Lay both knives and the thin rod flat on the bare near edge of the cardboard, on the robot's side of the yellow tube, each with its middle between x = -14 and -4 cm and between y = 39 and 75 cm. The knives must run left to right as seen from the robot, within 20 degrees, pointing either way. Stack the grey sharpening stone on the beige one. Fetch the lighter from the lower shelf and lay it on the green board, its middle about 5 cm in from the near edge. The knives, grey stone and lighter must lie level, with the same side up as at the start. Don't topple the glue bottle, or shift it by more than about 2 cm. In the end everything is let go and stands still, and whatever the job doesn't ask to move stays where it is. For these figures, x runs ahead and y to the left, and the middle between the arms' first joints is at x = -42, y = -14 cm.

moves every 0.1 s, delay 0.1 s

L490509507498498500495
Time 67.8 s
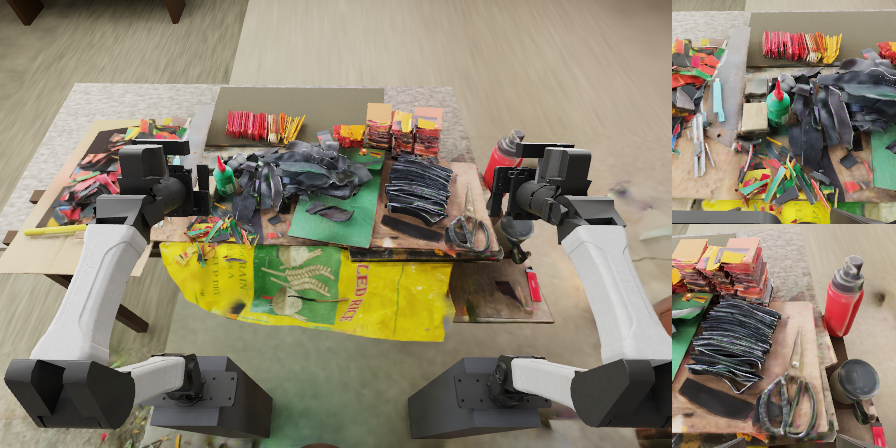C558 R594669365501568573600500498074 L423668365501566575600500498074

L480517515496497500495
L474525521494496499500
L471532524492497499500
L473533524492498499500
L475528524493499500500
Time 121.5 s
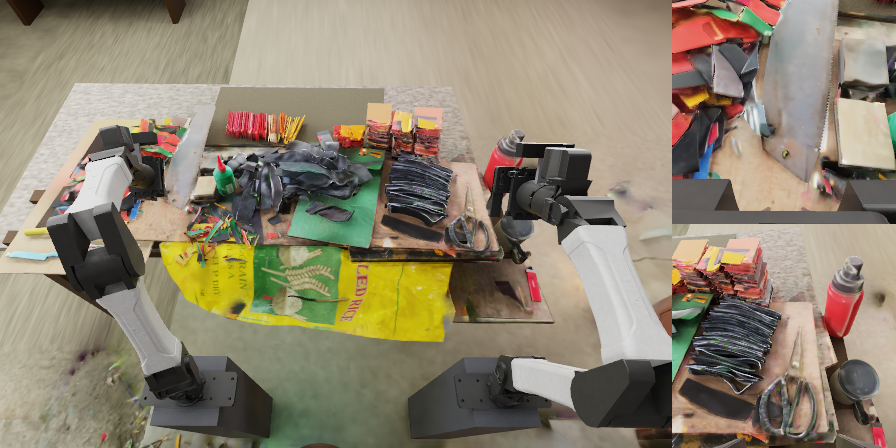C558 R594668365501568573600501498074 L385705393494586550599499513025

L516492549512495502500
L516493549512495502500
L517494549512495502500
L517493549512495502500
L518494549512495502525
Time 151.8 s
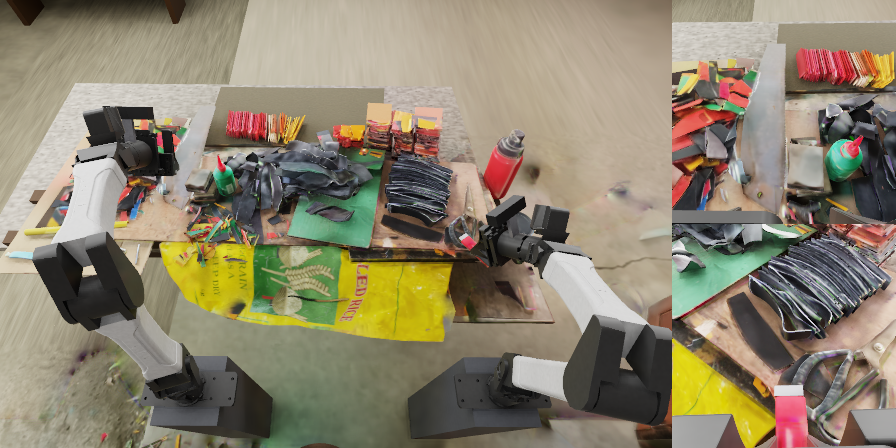C558 R586705358453565560580502560021 L394679398501566575600500498074

R472501517500497499490
R470500521500496499490
R461498523501494499490
R469495523503496499490
R470493524503496499490
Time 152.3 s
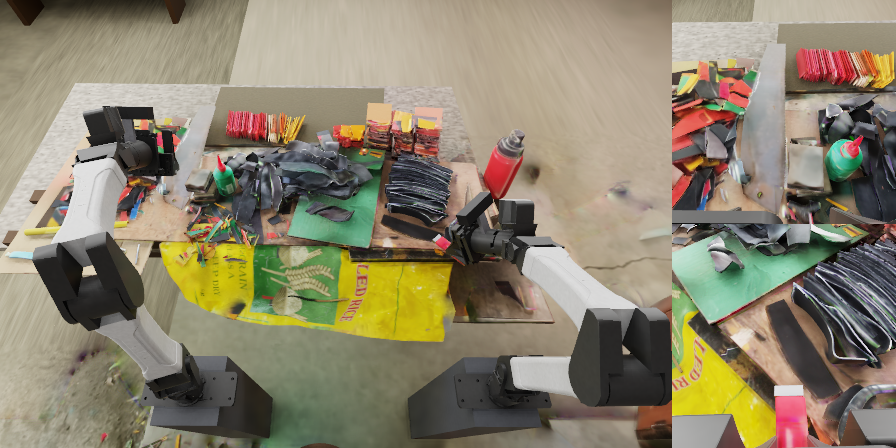C558 R573706359447567552573504569021 L394679398501566575600500498074

R467494525503496499490
R458495526503494500490
R465496522502496500490
R466496522502496500490
R464496523502495500490
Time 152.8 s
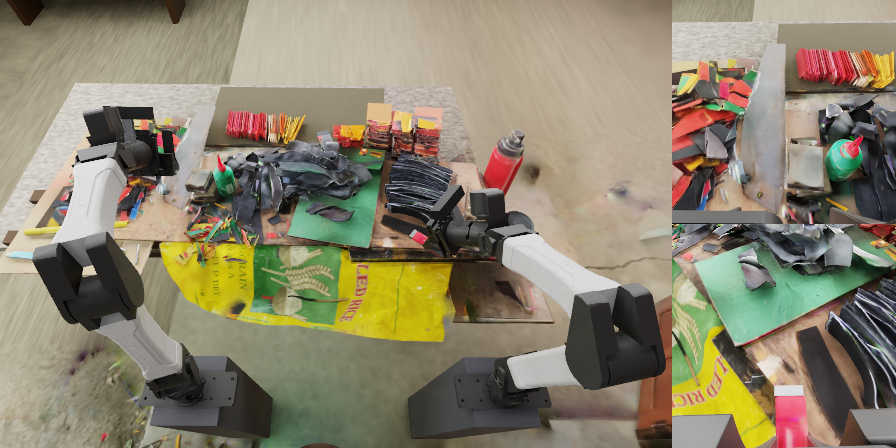C558 R558705362441566546563503577021 L394679398501566575600500498074

R456496524502493500490
R464497520502495500490
R464498520502495500490
R462499521502495499490
R454499522502493499490
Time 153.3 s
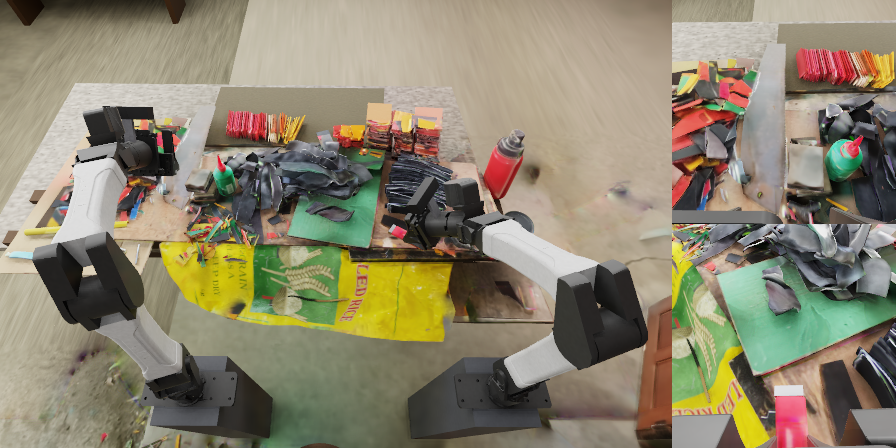C558 R544704366436566540554502584021 L394679398501566575600500498074

R462500518501495499490
R463502516500495499490
R462504517500494499490
R455506517499492499490
R463509511498494498490
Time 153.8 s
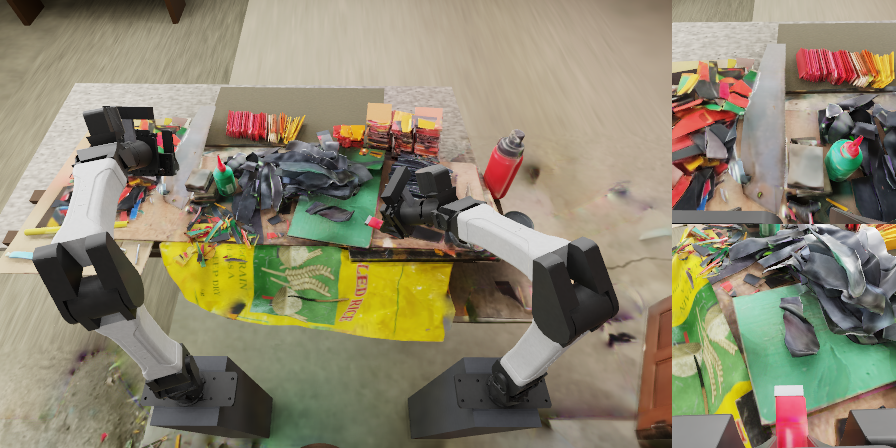C558 R529701372431564535545500589021 L394679398501566575600500498074

R463511509497493498490
R461512509497493498490
R454513512497491498490
R462513507497492498490
R462515505497492498490
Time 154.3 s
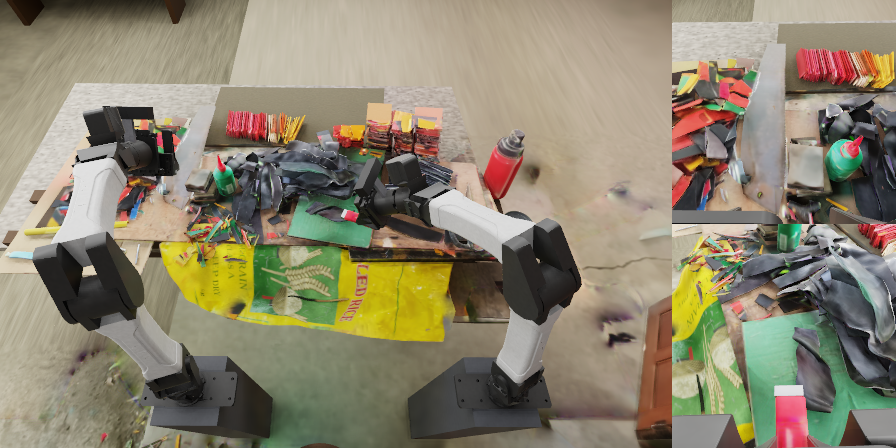C558 R514702378428563528536499593021 L394679398501566575600500498074

R461516506497492497490
R456517510497492498490
R462518506497492498490
R467520502497493497490
R473520501496494497490
